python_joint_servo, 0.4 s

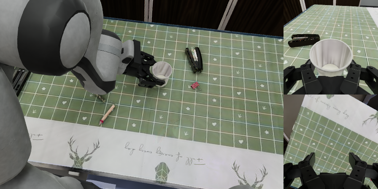R joints -34 -16 0 -137 0 121 73, 374 -505 288, 0 -1 -100, -47 88 -1, 70. L joints -16 21 7 -138 -99 124 110, 480 25 78, 20 -84 -51, -97 -23 0, 61. Camera 6 -5 812, 45 10 -89, 20 -98 0
right.servo_j([-0.602, -0.280, -0.001, -2.388, -0.002, 2.109, 1.269])
right.gripper.move(0.070)
left.servo_j([-0.280, 0.373, 0.129, -2.401, -1.737, 2.167, 1.921])
left.gripper.move(0.061)

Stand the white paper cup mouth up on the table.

right.servo_j([-0.601, -0.289, -0.001, -2.393, -0.001, 2.104, 1.268])
left.servo_j([-0.267, 0.462, 0.127, -2.346, -1.742, 2.131, 1.955])
